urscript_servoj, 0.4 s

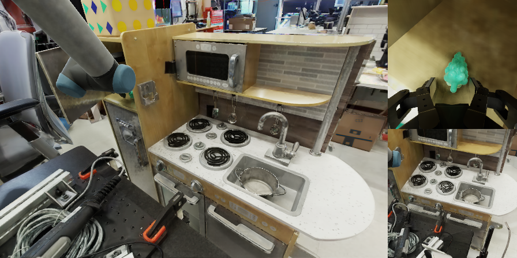R joints -158 -52 109 -182 -89 -15, 594 398 281, 52 25 -82, 57 -81 12, 55. Camera 196 -323 578, 62 57 -54, 65 -76 -5
servoj([-2.7494, -0.9019, 1.8978, -3.1829, -1.5449, -0.2542])
rq_move(91)

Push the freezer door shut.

servoj([-2.7530, -0.9413, 1.9244, -3.1689, -1.5383, -0.2542])
rq_move(93)
